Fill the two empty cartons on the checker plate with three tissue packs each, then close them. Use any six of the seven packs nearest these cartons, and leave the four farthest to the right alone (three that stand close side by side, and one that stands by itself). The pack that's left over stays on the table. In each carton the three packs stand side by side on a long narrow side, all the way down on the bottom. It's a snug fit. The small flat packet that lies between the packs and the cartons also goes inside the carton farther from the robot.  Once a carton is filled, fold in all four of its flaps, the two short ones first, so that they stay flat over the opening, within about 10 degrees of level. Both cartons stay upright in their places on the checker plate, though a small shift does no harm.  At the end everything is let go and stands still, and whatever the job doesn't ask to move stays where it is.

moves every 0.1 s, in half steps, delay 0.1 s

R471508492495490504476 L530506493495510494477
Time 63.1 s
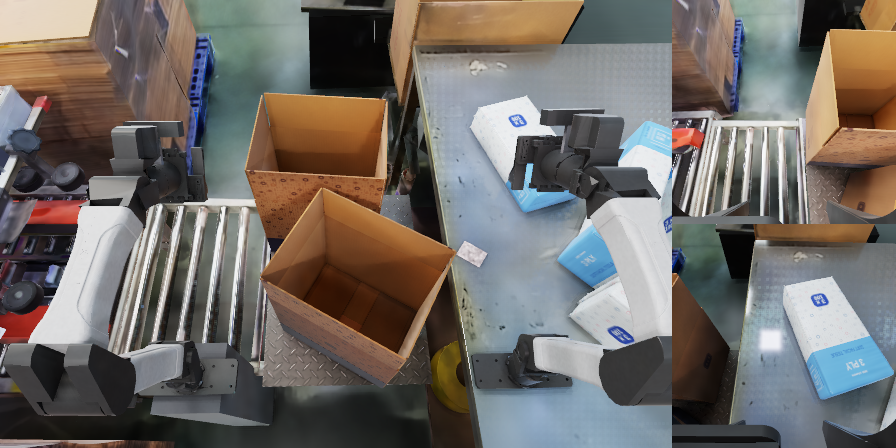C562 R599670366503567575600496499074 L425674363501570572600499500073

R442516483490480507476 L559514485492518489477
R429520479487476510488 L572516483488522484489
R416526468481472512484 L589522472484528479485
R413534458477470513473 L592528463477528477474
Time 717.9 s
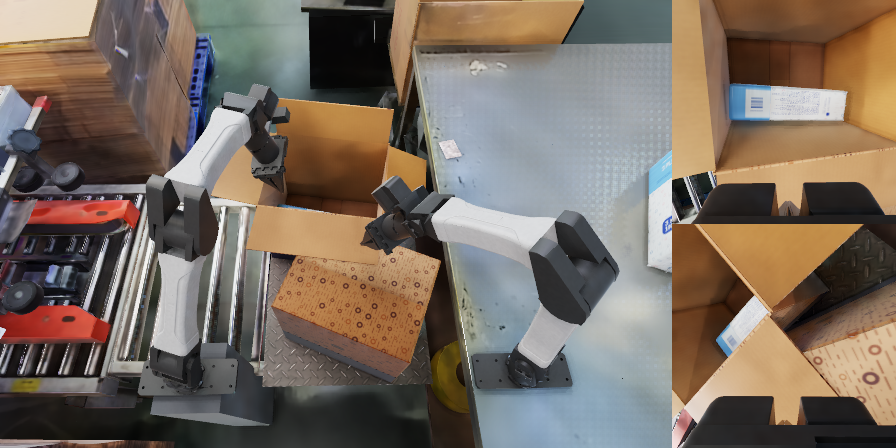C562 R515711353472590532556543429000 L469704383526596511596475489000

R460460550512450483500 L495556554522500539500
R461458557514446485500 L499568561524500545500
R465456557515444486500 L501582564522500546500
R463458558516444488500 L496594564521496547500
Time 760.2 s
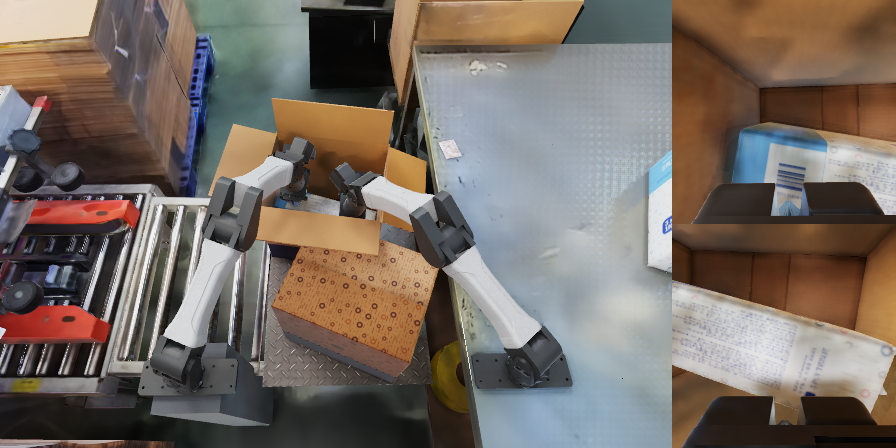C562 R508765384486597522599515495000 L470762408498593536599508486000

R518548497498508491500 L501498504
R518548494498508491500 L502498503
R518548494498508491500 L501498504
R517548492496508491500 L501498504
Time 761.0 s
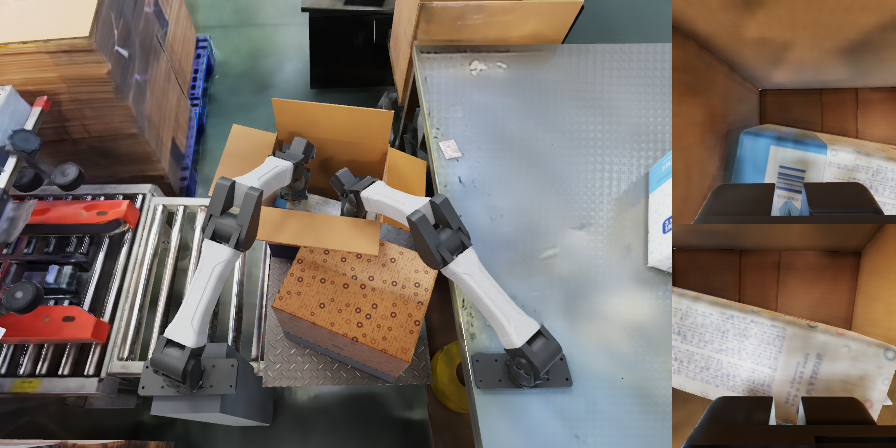C562 R509771384489597522599512492000 L471762409498593537599507487000

R506504495
R506504495
R506504495
R504504495
R505504494
R504504495
R504504495
R504504495
R504502495
R504504495 L500502500
R501506494 L501506502
R502504496 L500512500
R502502499 L500518500
R502500503503500498500 L496532488494500502500
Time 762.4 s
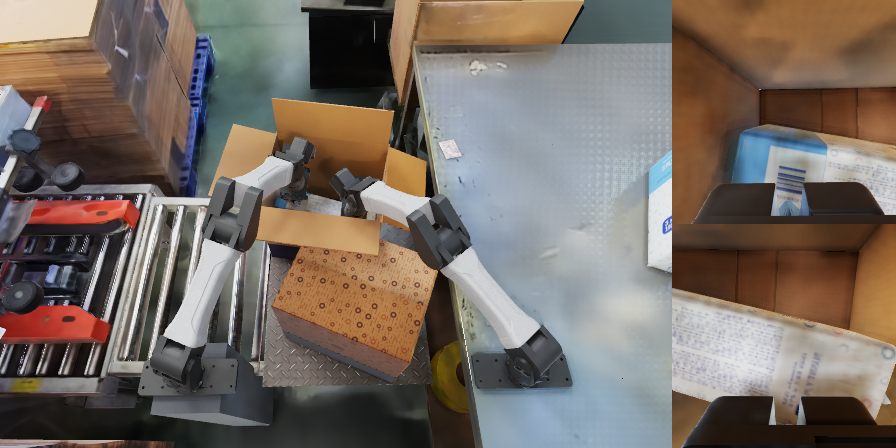C562 R509771384490597522599512492000 L471762409498593537599507488000

R502500509 L492548473488500504500
R503498523510502497500 L486562458482500506500
R502494536516504498500 L482572446478500507500
R503490553523506497500 L485558454481502504500
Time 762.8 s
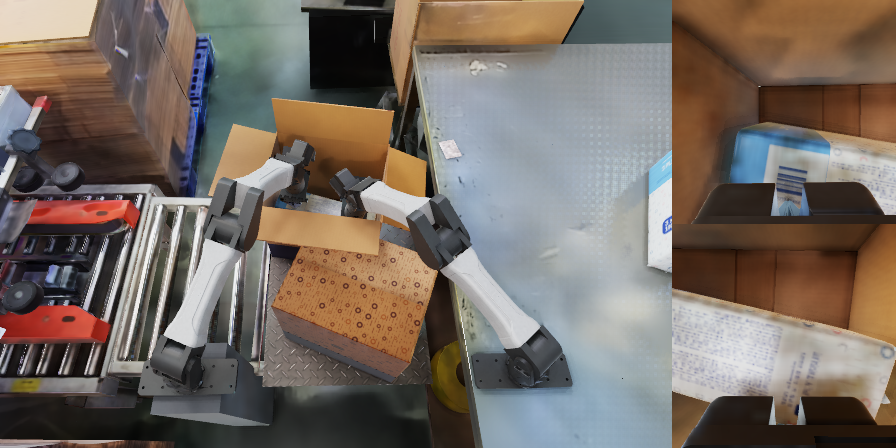C562 R510771384491597522599511492000 L470765408497594535599508487000

R502488569529506498500 L486552458484502505500
R502486579536508495500 L485552461484502505500
R504484588542508493500 L486550465486502505500
R505484596545508493500 L486550468488502507500
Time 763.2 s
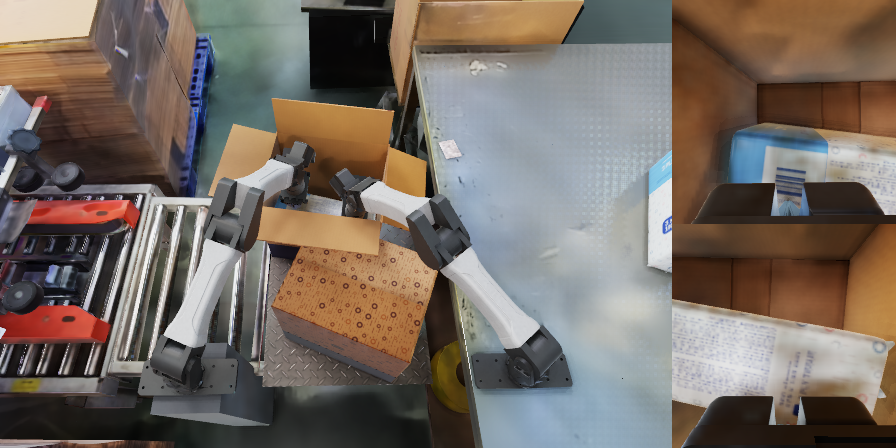C562 R511772386495596526599508491000 L471766407498594535599507487000

R504482598546506495500 L485550471489502506500
R502482599545506496500 L484552469489500506500
R501480600544506499500 L483552470489500506500
R498478600544504502500 L484552469489502508500
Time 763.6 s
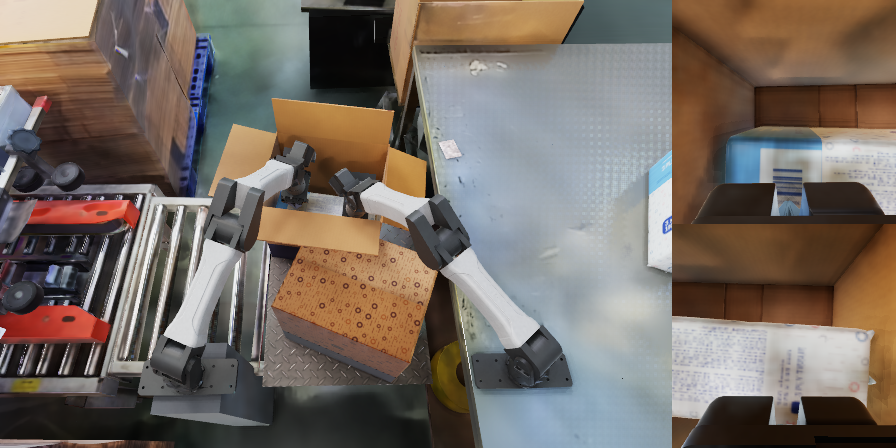C562 R514772392501593537599503489000 L472766408500593536599505487000

R496474601542504503500 L483552470489502508500
R496474604544504505500 L483552470490502507500
R494472605545504506500 L481554472490502507500
R491470604543504507500 L481554472489502508500
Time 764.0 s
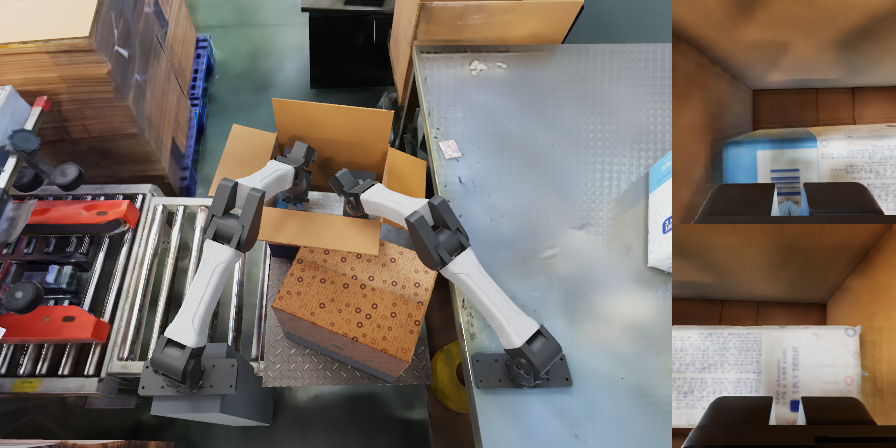C562 R515773396505590543599500489000 L472766409500593537599505486000

R491472604543504510500 L481552472489502508500
R484470585535502513500 L480554467487502510500
R478470567525502516500 L478554464487500510500
R472480526511498514500 L479544469487500510500
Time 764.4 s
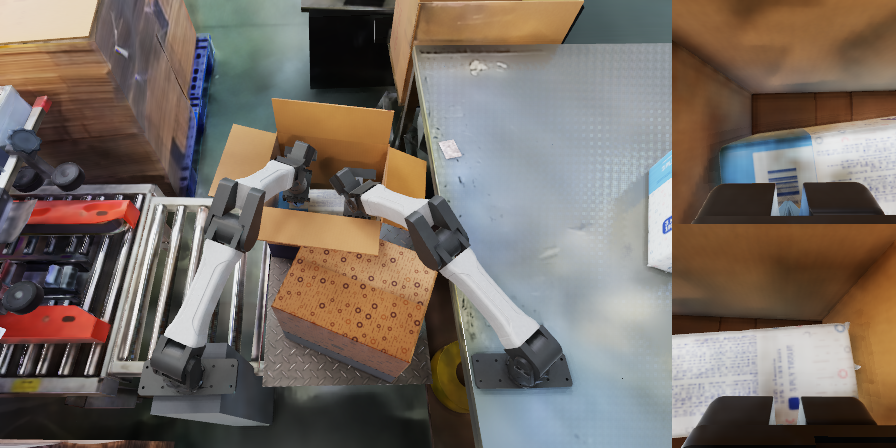C562 R516773401507586550599499489000 L473766410501592539599504486000

R467486490497494512500 L481534474489500508500
R466488485496494511500 L482530476492500509500
R468484474490494510500 L487506492498500507500
R473482465487494510500 L490486507504500505500
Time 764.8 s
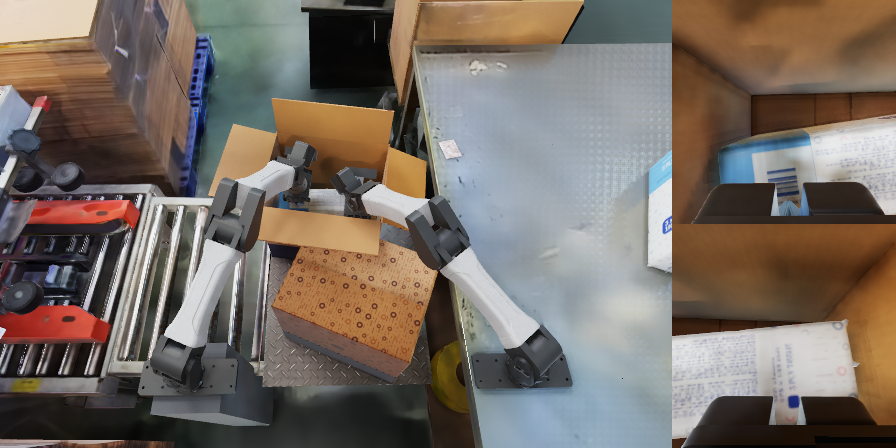C562 R516773401506586550599499489000 L473766410501592539599504486000

R473480465487494510500 L491478512505500504500
R472458473490496510500 L492472513505500504500
R464428495498496514500 L492468513505500504500
R456410508504496515500 L492464513505500504500
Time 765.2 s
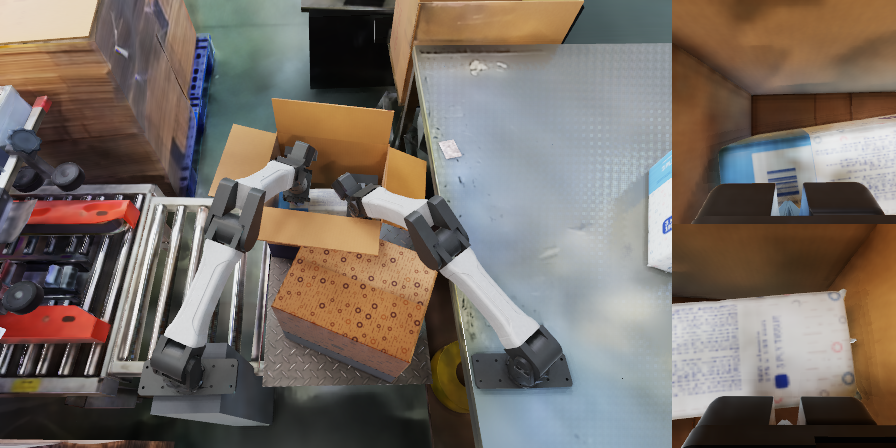C562 R519777395508590543599496489000 L473766410501592540599504486000

R455400514508496517500 L492460513505500504500
R452392519509496518500 L492458513505500504500
R450392523512496519500 L494456515505500504500
R449396526512496519500 L494454515505500504500
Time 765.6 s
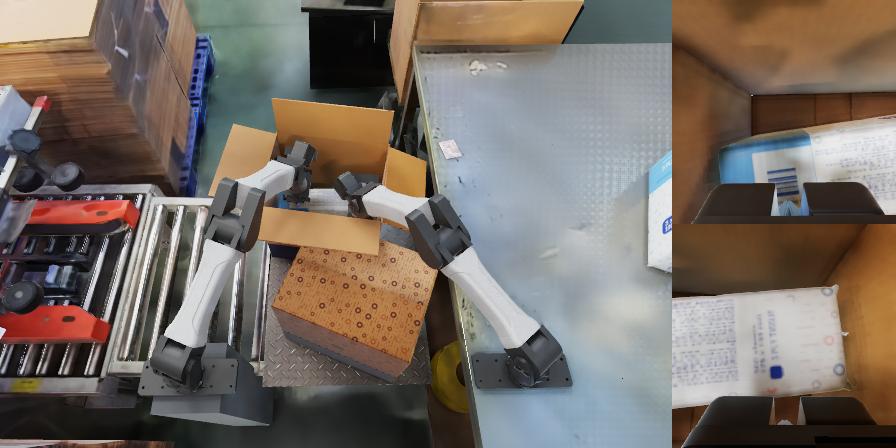C562 R519773394509590542599496489000 L473766410501592540599504486000

R453402521510496517500 L494452515506500505500
R456408518508496517500 L494450515506500505500
R456408515506496515500 L494448515508500504500
R456412515508496517500 L494450515508500504500
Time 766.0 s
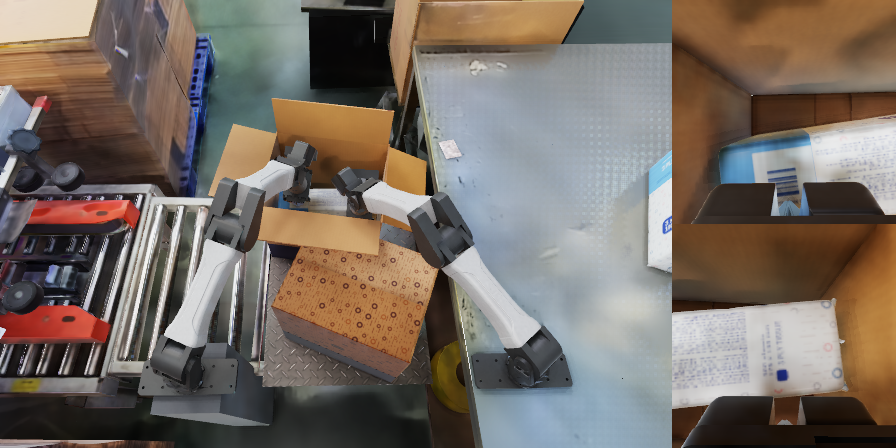C562 R518771395508590543599496489000 L473765410501592540599504486000

R456412518509496516500 L494450515505500504500
R451412522510496517500 L493452518508500504500
R453414521510496517500 L493450518508500504500
R451416522510496517500 L495452516507500502500
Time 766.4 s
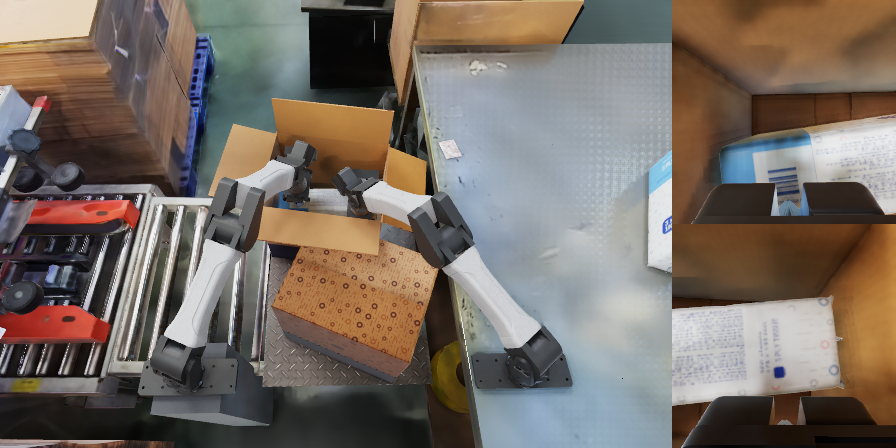C562 R519771394509590542599495489000 L473764410500592540599505487000

R453414523512496519500 L496458515
R454420522510496517500 L498472511
R463434521511498514500 L499486506
R478462514507498510500
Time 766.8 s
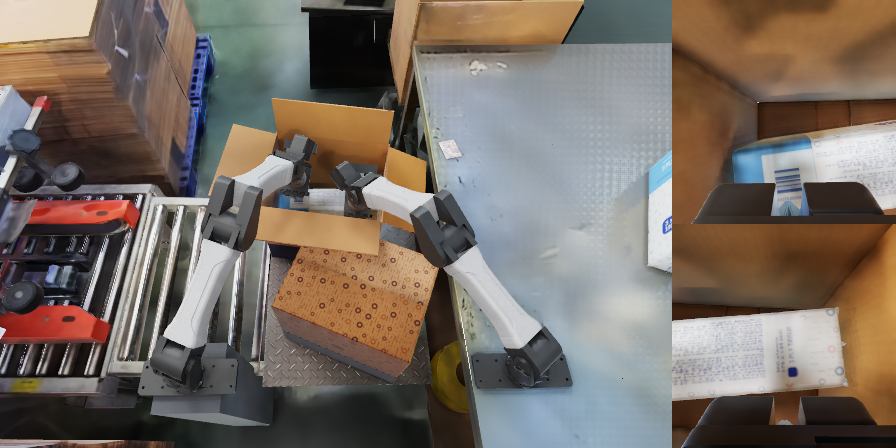C562 R515763396504590544600500490000 L473759412500591542599506486000

R492492506
R500510503
R504516502
R504514502
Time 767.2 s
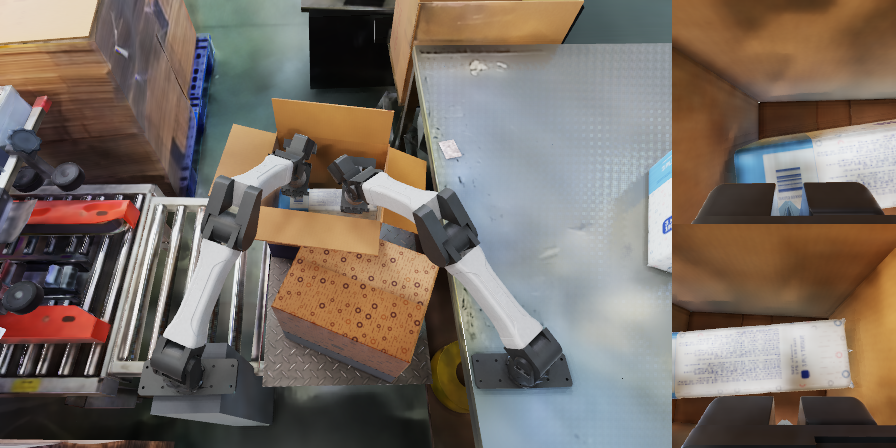C562 R512758397501589546600504491000 L472759412500591542599507486000

R504514502
R506514501 L504502502
R506514498 L504502502
R508514497 L504502502
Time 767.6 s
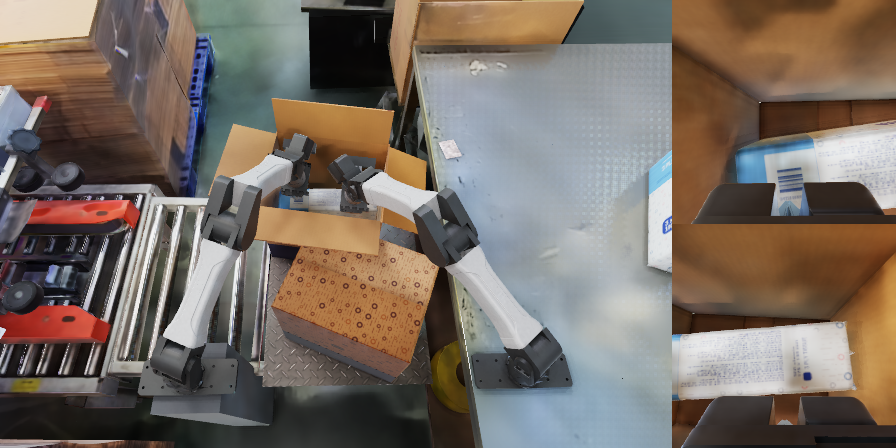C562 R512758398500588547599505491000 L472759412500591542599507487000

R509516496 L504502502
R509516496 L504502502
R508514494 L503504500
R506514495 L502504499
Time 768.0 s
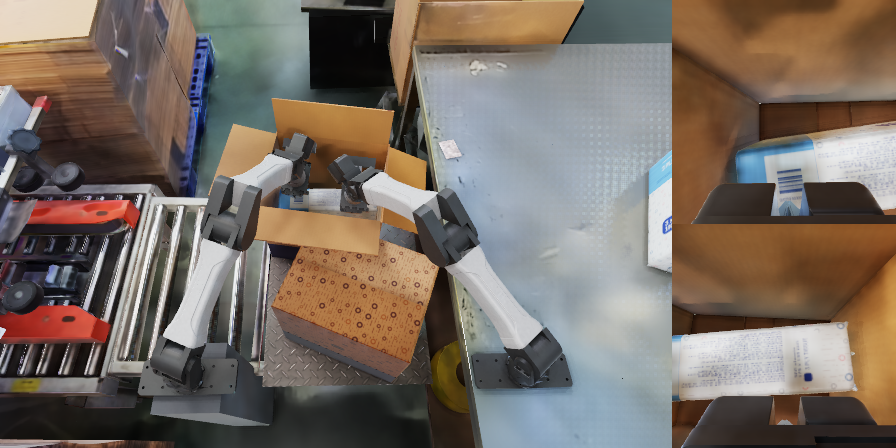C562 R512758398500588547599505491000 L472758412500590543599506487000

R506514495 L500506497
R505512496 L500506497
R504512495 L500506497
R505510496 L500506497
R503506498 L500506497
R502502499 L499506498
